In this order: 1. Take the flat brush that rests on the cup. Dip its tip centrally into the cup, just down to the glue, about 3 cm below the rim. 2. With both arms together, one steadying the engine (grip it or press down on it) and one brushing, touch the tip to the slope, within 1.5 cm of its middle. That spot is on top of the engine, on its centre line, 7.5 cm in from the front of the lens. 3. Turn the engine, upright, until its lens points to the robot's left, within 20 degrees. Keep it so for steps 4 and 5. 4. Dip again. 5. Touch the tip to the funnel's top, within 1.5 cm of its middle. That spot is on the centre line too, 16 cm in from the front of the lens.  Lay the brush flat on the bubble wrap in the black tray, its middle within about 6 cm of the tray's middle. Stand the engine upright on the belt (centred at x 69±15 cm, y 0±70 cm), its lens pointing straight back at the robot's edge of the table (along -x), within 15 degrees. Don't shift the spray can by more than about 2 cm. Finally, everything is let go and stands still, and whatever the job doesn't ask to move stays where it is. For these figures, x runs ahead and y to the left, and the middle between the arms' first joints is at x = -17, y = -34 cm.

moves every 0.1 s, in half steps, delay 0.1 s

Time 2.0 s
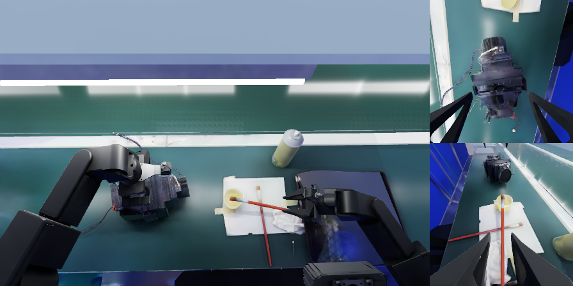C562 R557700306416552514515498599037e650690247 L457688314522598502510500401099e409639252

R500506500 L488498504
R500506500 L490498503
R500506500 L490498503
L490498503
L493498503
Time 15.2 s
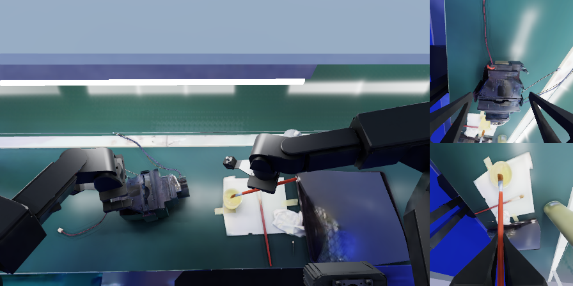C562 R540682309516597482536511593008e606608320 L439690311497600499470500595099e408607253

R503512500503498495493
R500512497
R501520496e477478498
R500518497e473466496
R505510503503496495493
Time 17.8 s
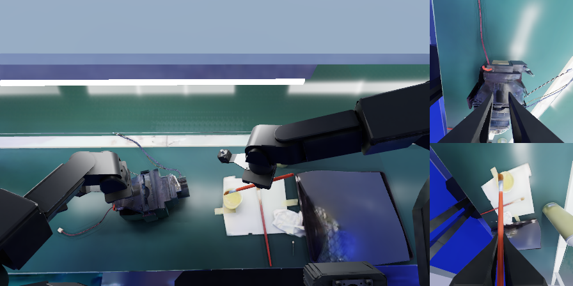C562 R531670311511598482536513592008e595589316 L441697313497600499470500596026e409610257

R393474510498504520493 L498518496
R389492512497506522493 L496516495
R395514507493504520493 L498514496
R399524504492504514493e439568513 L499516494
R415528506496504509493e443562508 L499514494
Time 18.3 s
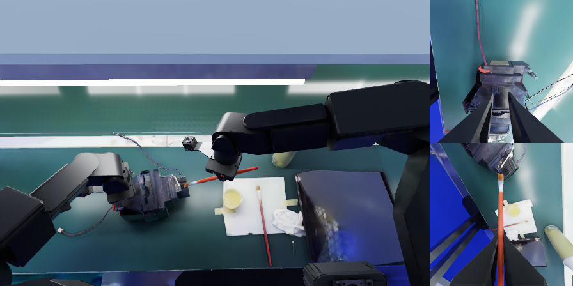C562 R506668313496598480536520591008e583593317 L441700313497600500470500595026e409611259

R423528505496502509493 L496514495
R450520504 L496512495
R465516507 L498510496
R483512503 L499508494
R493510500 L498508496
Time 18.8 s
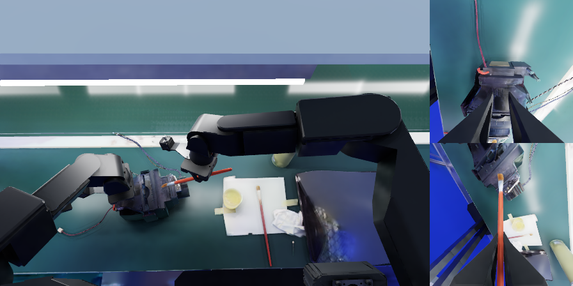C562 R494672314492597478537524590008e574601317 L441701313497600499470500595026e410611259

R498506499 L497506493
R498506499 L497506493
R500506497 L498504496
R500504497
hold
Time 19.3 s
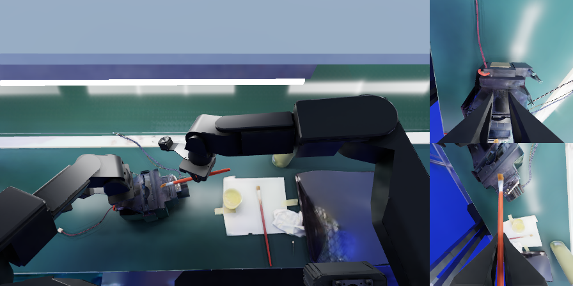C562 R494672314492597478536524590008e573602317 L441702312497600499470500595026e410611259

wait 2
L500504500
L500508500
L500500500
hold
L500498500
L500496500
L500494500
L500494500
L500492500
L502490501
L502490501
L502490501
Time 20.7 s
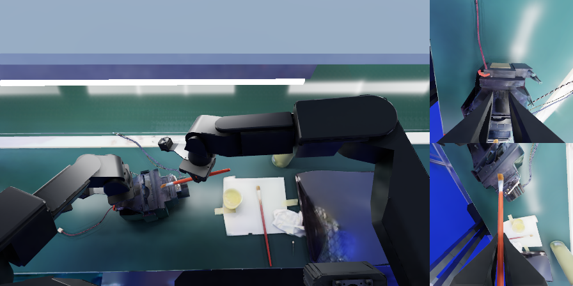C562 R494672314492597478536524590008e573602317 L440702312497600498470500595027e410611259

L502492501
L502496501
L503500502
hold
L502496501
L502496501
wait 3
L502502501
L500508500
L502508501
L502506501
L502506501
L502506501
L502506501
L502506501
L503506500
L502506501
R503506500 L502506501
R504510498 L502506501
R506514499 L502506501
R507514500 L503506500
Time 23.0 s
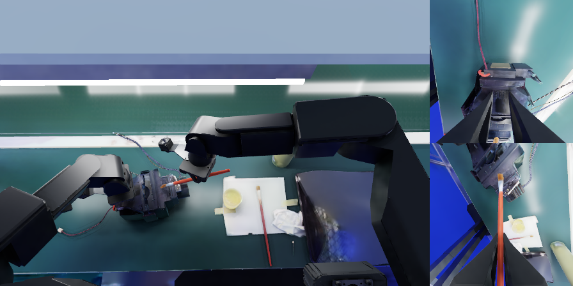C562 R494674314492597478536524590008e573603317 L440702312497600498470501596027e410611259

R506514499 L502506501
R504516498 L502506501
R504516498 L502506501
R506514499 L502506501
R500500500 L502506501
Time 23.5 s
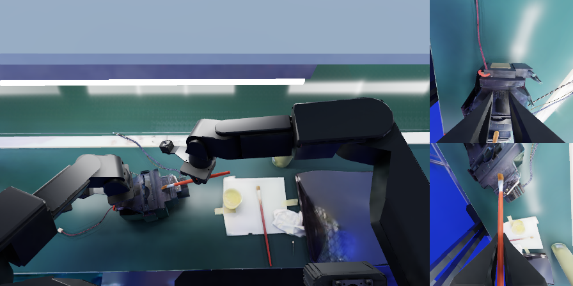C562 R494676314492597478536523590008e574603318 L440702312497600498470501596027e410611259

L502506501
R502498501 L502506501
L502506501
R508478499 L502504501
R514458500 L502502501
R545448495502498497493 L502486501
R573442500503498495493 L502470501
R599456494503496490493 L506454502
R606470489504496488493 L508444506
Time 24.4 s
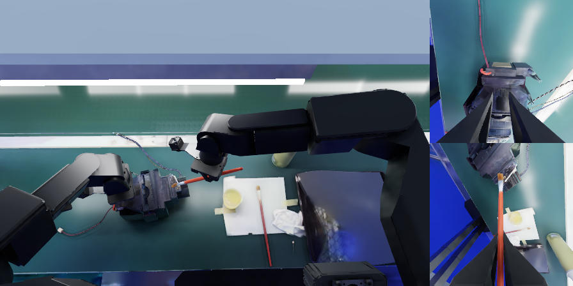C562 R506668314497598480536520591008e581597318 L441699312497600497469502595027e410610260

R600490483503494485493 L531460508503502507540
R594506485503494482493 L558476512499504512540
R587514488503496482493 L590486515496510512540
R585514491505496482493 L601492520497514515540
R575520494505496486493e526472491 L600494514495512514529
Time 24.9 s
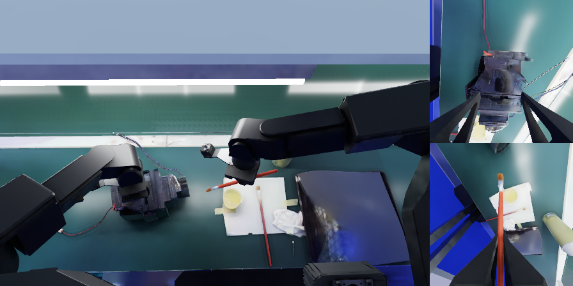C562 R528670311511598482535513593008e594591317 L451694316485599496468499595087e414609268

R562528492503496490493e516478492 L596498509495510514513
R552532493501498491493 L587500508495510514500
R539534493 L585502504494510513500
R528526495500500497493 L563504501493508510500e554488563
R522520493 L549506493494508505500e544484548
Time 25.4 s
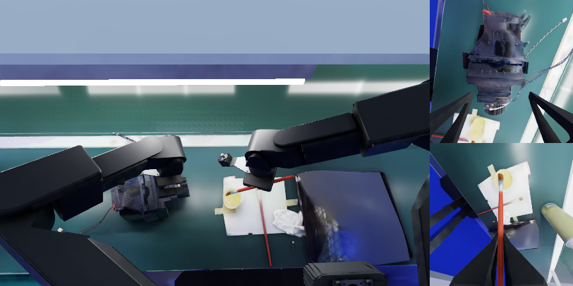C562 R538677310517597484534509594008e597590317 L470694320472596492471500596099e425608284

R513510495 L520496497498506506500
R510502500e502492497 L513490499
R507500500e500492497 L510492497
R507496500 L508492496
R503492500 L510492497
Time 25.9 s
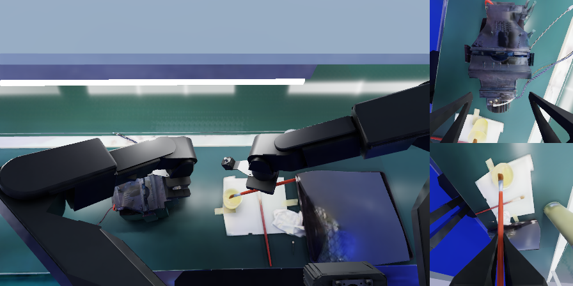C562 R539680310518597484534509594008e597591317 L471695320470595492472499596099e429607289

R503492500 L510492497
R503494500 L508494499
R503496500 L506496499
hold
hold
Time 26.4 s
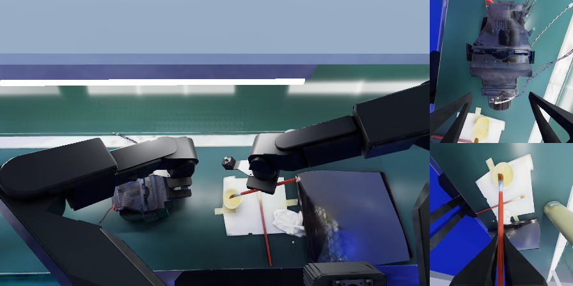C562 R540679310518597484534509594008e597590317 L472694319470595492473500596099e429607289

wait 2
L503508500
L504516498498500499500
L504530498
L500544497
L493564493495498511500
